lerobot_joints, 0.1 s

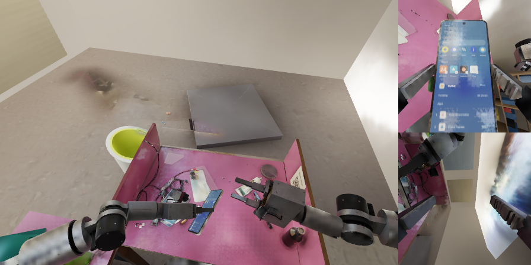R joints 125 -52 8 101 -133 -17 -92, 328 -102 350, 41 91 0, 3 -2 100, 78. L joints -92 -85 155 -98 -25 33 -40, 332 -8 194, 19 -88 -44, -36 -48 80, 76. Torso joints 31. Base. Camera 80 1 847, 68 1 -73, 0 -100 -1
{"right_j1.pos": 125.3, "right_j2.pos": -52.2, "right_j3.pos": 7.6, "right_j4.pos": 100.6, "right_j5.pos": -133.4, "right_j6.pos": -17.4, "right_j7.pos": -92.5, "right_grip.pos": 100, "left_j1.pos": -92.0, "left_j2.pos": -85.3, "left_j3.pos": 155.3, "left_j4.pos": -97.8, "left_j5.pos": -24.9, "left_j6.pos": 32.7, "left_j7.pos": -39.8, "left_grip.pos": 97, "t1.pos": 31.3, "forward.pos": 0.0, "left.pos": 0.0, "turn_left.pos": 0.0}

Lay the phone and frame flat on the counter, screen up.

{"right_j1.pos": 125.3, "right_j2.pos": -52.2, "right_j3.pos": 7.6, "right_j4.pos": 100.6, "right_j5.pos": -133.4, "right_j6.pos": -17.4, "right_j7.pos": -92.5, "right_grip.pos": 100, "left_j1.pos": -91.5, "left_j2.pos": -86.7, "left_j3.pos": 155.5, "left_j4.pos": -94.9, "left_j5.pos": -20.1, "left_j6.pos": 33.3, "left_j7.pos": -40.1, "left_grip.pos": 45, "t1.pos": 31.3, "forward.pos": 0.0, "left.pos": 0.0, "turn_left.pos": 0.0}
